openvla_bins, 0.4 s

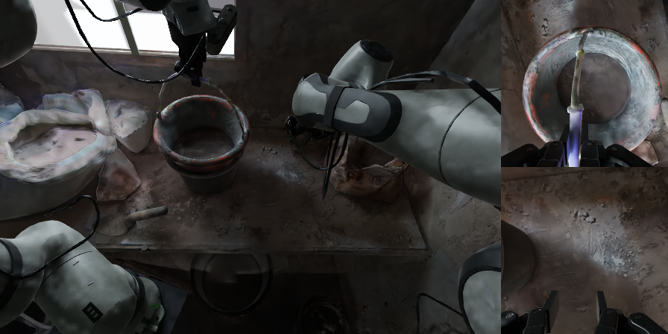R 147 -85 789, -24 37 90, 97 14 20, 41. L -135 -222 656, -2 50 86, -31 82 -49, 13. Camera 847, 5 -57 -82

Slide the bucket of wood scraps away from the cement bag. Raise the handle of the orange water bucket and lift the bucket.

128 128 128 128 128 128 122 128 132 134 128 128 128 0
